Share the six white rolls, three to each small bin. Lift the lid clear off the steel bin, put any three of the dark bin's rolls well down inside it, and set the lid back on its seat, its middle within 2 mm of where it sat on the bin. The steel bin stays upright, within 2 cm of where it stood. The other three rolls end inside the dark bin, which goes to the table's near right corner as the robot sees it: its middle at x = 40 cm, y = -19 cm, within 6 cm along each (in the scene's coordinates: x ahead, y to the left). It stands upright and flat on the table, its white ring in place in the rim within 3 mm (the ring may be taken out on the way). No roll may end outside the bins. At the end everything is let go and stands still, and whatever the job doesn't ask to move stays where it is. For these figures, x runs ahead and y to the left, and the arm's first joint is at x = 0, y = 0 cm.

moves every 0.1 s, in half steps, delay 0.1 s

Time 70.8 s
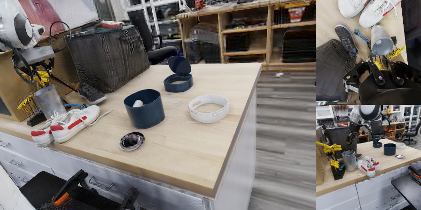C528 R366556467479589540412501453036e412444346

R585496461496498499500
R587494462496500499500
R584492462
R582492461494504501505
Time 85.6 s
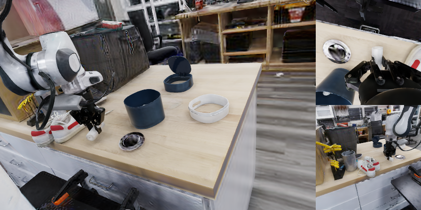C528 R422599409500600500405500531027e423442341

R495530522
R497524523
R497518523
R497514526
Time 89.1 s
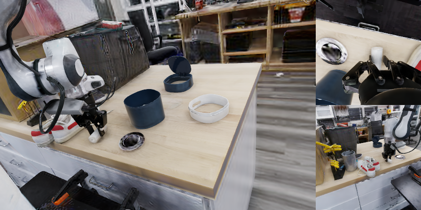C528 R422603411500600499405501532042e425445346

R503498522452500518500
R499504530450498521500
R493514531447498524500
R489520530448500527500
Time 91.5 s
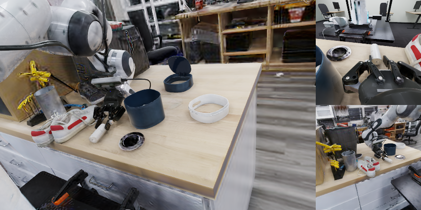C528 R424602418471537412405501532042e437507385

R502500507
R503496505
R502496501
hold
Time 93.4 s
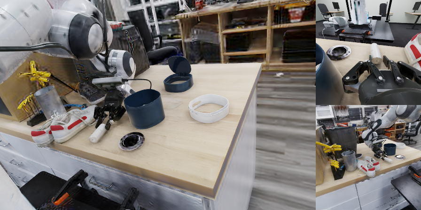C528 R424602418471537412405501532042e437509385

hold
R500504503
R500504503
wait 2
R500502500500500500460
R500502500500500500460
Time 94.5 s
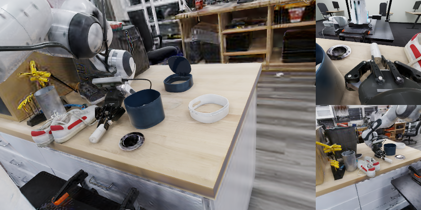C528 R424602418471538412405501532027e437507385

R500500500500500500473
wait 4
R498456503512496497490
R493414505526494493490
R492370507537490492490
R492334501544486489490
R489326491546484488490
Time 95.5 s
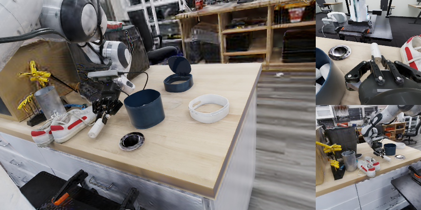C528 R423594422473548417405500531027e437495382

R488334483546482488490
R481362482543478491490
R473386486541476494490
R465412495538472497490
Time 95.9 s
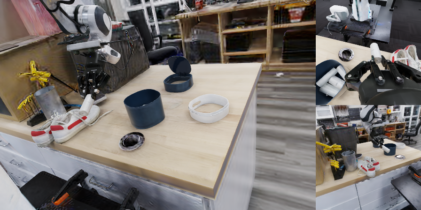C528 R420570425481568429403498524027e433467369

R459428506538470500490
R453444517537466502490
R449452526536462503490
R445460533536460503490
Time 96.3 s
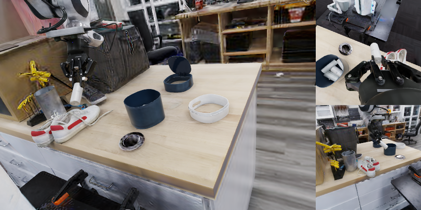C528 R413559427489580441401494511027e427454359

R440466539536456503490
R439472544535454505490
R437476547535454505490
R436476549535454505490
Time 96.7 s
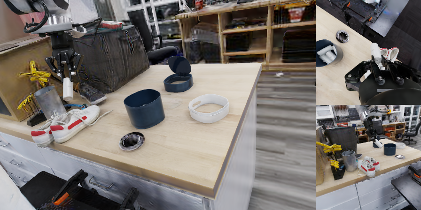C528 R403554433495589454401490491027e422449353

R436476549535452505490
R434476550535452505490
R434474550535452505490
R433474552533454506490
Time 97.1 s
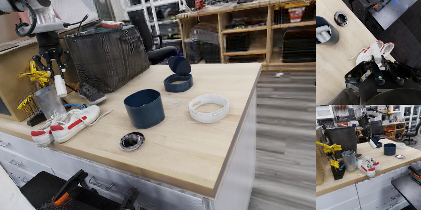C528 R392552440499595470405489469027e418447350

R432474553533454506490
R431474555533454506490
R427474557535454505490
R424476557533456506490
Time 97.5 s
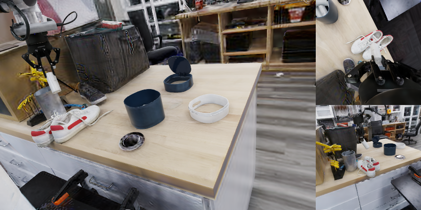C528 R381549448498599486414491449027e416445348

R421476557532458508490
R442482544525468504490
R443484546522472505490
R439486551521474506490
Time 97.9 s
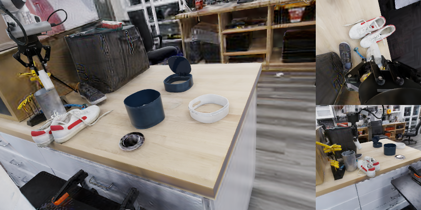C528 R370547454495600499424496435026e414445347

R435488553519474508490
R433492552517478508490
R437496550514482508490
R446496549511484509490
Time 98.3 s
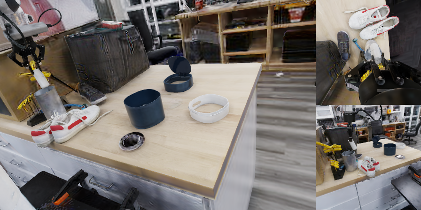C528 R363546459491599507430499428026e413445348

R451494548509486507490
R458492546508488506490
R462492541506490505490
R463492540506490505490
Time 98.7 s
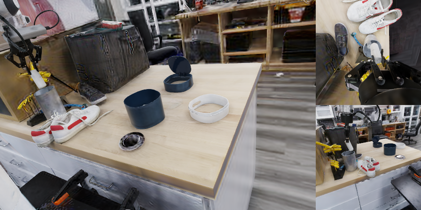C528 R358547462487599510433499426026e413447350

R464492538506490505490
R467492538506490505490
R469492536505490504490
R474492533506492502490
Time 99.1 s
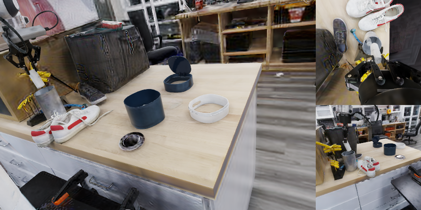C528 R355547464485598512435499424026e413448352

R476492530504492501490
R479492527504494501490
R482490526504494501490
R483490525504494501490
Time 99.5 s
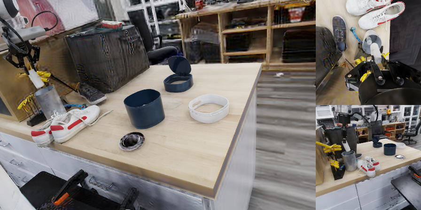C528 R354547465485598512435499424026e413448353

R483490525502494501490
R485492522
R490496515
R498500506
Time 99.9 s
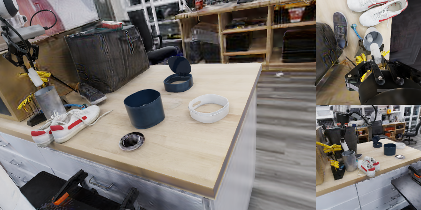C528 R352545467484598514437500423026e413449354

hold
R502500494
R503498492
R502496494
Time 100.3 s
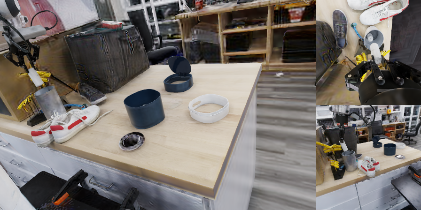C528 R352546468483598513437499422026e413450356

R502498494
R502498497
R502498497
R502498497
R502498497
R516510490496512499490
R531520484490522500490
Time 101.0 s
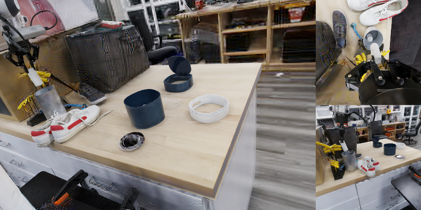C528 R352546468484598512438499422026e413450356

R535534482487524500490
R533546481487522500490
R522556482488516498490
R511562483490512497490
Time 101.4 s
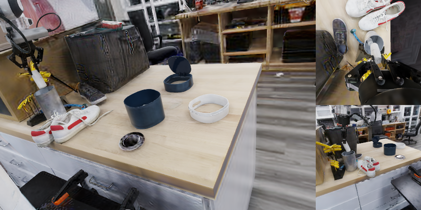C528 R356549466486599508432497427026e414451356

R504566488490508497490
R502568491491506495490
R502570494492506494490
R504568495494506495490
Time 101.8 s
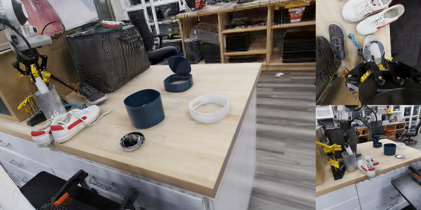C528 R357557464488599504430494429026e414453359

R503564500495504496490
R500560503
R501554506503504500490
R501548508509506502490
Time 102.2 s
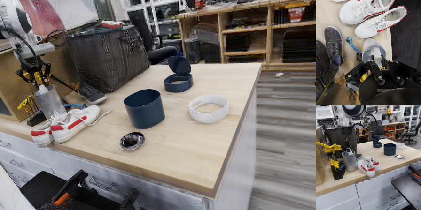C528 R358566462490600500430493429026e413455362

R500536510509506502490
R502534504512504504490
R503530502513504503490
R504528498515504504490
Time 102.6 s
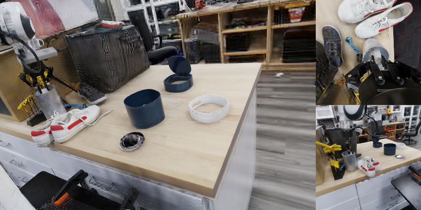C528 R358570463489599503430494429026e414457363

R508528496515504504490
R511526493515504504490
R513524493516504502490
R515516491513504503490
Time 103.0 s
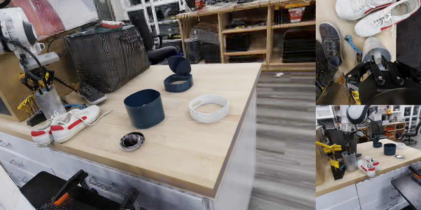C528 R357574464487599508431497428026e414457363

R513508493510504500490
R513502493507504501490
R512498494506506499490
R511498496506506499490
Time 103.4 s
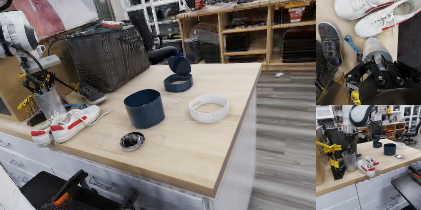C528 R358575463486599510431498428026e414456363

R509500495506506499490
R509500495504504501490
R507500495
R502500497
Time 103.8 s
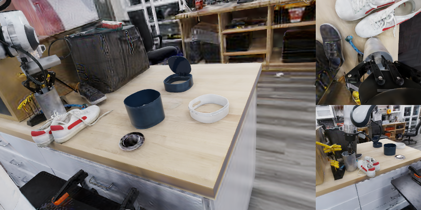C528 R359575463487598512430499429026e414455362

hold
hold
hold
hold
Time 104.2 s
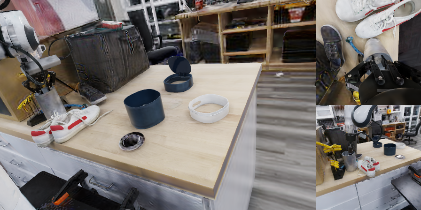C528 R359575463487598513429500429026e414455361

R499500502500500500514
R499500502500500500511
R499500502500500500511
R499500502500500500505
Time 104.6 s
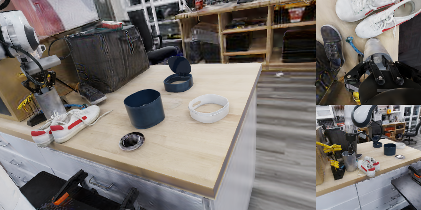C528 R359575463487598513429500429034e414455361

hold
hold
hold
hold
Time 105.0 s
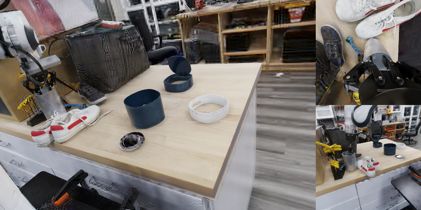C528 R359575463487598513429500429037e414455361

hold
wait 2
R498466503
R496432505
R498402503
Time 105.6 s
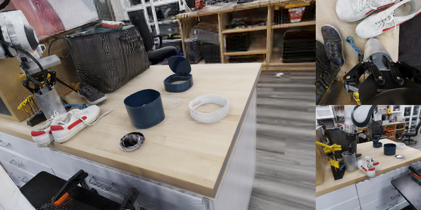C528 R359574463487598514429500429037e414454360

R500386497
R528402481
R555426470493498502500
R560458466493496502500
